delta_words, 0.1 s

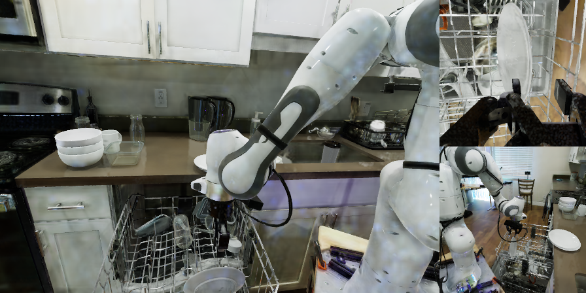R 27 490 483, 2 99 -14, 17 -14 -98, 40. Camera 419, 2 34 94, 100 -6 0

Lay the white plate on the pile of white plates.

R down 13 near 3 tipaway 0 open 1
